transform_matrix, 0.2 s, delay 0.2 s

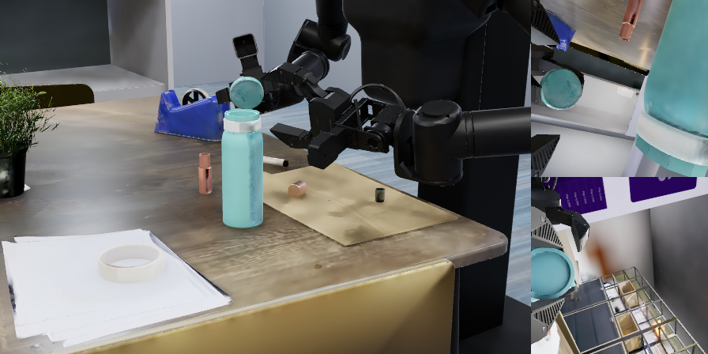R 324 -49 197, 54 81 20, 83 -49 -25, 62. L 317 9 186, 35 -93 5, 27 16 95, 102. Camera 1021 1168 462, -50 -82 -30, -85 52 0
right matrix: 0.105 0.833 0.544 0.324 -0.305 -0.493 0.815 -0.049 0.946 -0.251 0.203 0.197; gripper: 0.062
left matrix: 0.896 0.269 0.353 0.317 0.321 0.156 -0.934 0.009 -0.306 0.950 0.053 0.186; gripper: 0.102

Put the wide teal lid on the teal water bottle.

right matrix: 0.101 0.833 0.544 0.324 -0.310 -0.493 0.813 -0.049 0.945 -0.251 0.209 0.198; gripper: 0.021
left matrix: 0.892 0.281 0.353 0.327 0.319 0.160 -0.934 -0.017 -0.319 0.946 0.053 0.187; gripper: 0.088
